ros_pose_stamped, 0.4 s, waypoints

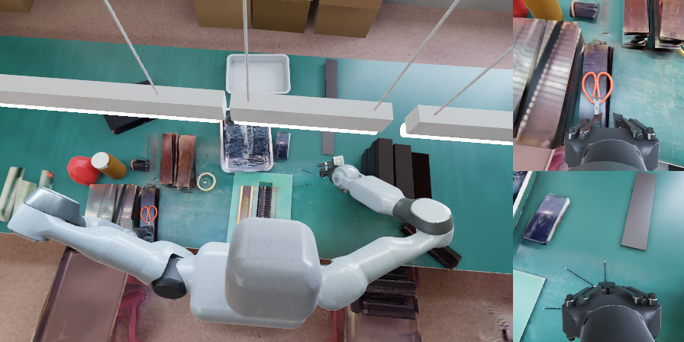R 516 -302 66, 40 12 -91, 28 -96 0, 2. L 164 477 103, 34 8 -94, 23 -97 0, 21. Camera 32 -9 1386, 32 2 -95, 8 -100 1
right_pose: {position: {x: 0.5155, y: -0.3024, z: 0.0657}, orientation: {x: -0.967, y: -0.138, z: -0.210, w: 0.031}}
right_gripper: {position: 0.0017}
left_pose: {position: {x: 0.1640, y: 0.4766, z: 0.1027}, orientation: {x: -0.978, y: -0.112, z: -0.176, w: 0.022}}
left_gripper: {position: 0.0213}

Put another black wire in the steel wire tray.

right_pose: {position: {x: 0.5813, y: -0.1771, z: 0.0846}, orientation: {x: -0.901, y: -0.347, z: -0.250, w: 0.072}}
right_gripper: {position: 0.0000}
left_pose: {position: {x: 0.1641, y: 0.4764, z: 0.1027}, orientation: {x: -0.978, y: -0.111, z: -0.176, w: 0.022}}
left_gripper: {position: 0.0221}
